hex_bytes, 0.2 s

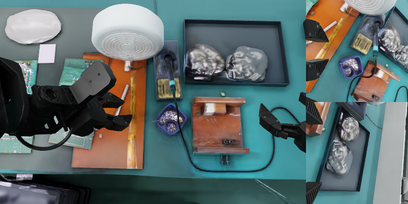R 333 633 199, -23 60 77, 96 1 27, 108. L -73 607 156, 41 88 24, 50 -1 -86, 36. Camera 753, 1 96 28, 100 -1 0

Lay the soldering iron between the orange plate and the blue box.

80080080080080080000071476D60D8029537F67EC
